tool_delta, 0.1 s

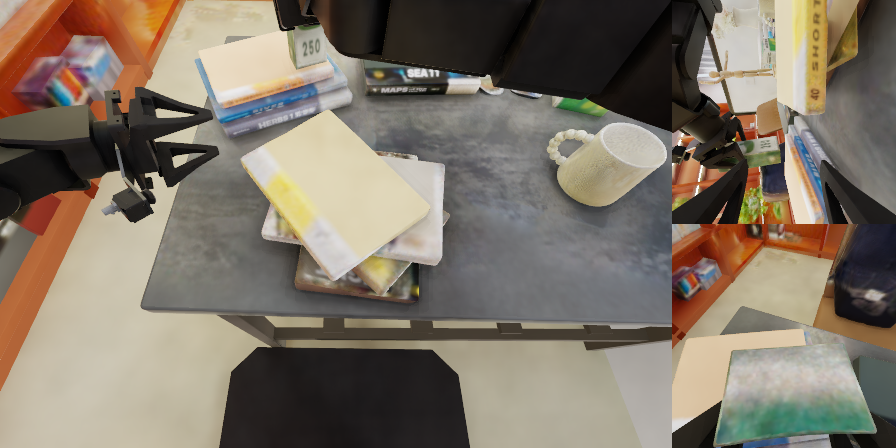R -47 229 486, -29 53 80, 94 0 34, 54. L -166 284 281, 90 21 39, -19 98 -8, 56. Base. Camera 387, 0 88 47, 100 0 0

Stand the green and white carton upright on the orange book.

R507466513503500498460 L500500500500500500499 B500500499
